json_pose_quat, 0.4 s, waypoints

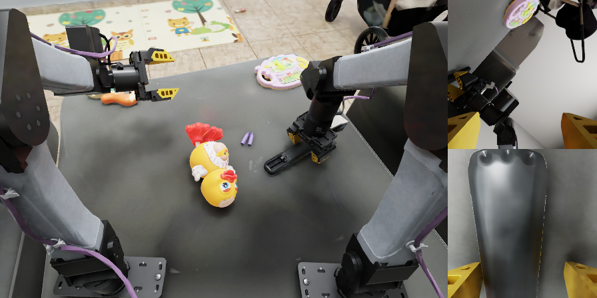R 322 -199 18, 1 -6 -100, -80 -59 3, 59. L 414 156 171, 45 -86 -24, 66 15 73, 59. Camera -70 26 551, 58 0 -81, 3 -100 2
{"right": {"position": [0.322, -0.199, 0.018], "rotation": [0.024, 0.892, -0.450, 0.016], "gripper": 0.059}, "left": {"position": [0.414, 0.156, 0.171], "rotation": [0.614, 0.649, 0.444, -0.070], "gripper": 0.059}}

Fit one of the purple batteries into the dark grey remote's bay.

{"right": {"position": [0.325, -0.184, 0.068], "rotation": [0.018, 0.898, -0.440, 0.017], "gripper": 0.051}, "left": {"gripper": 0.060}}
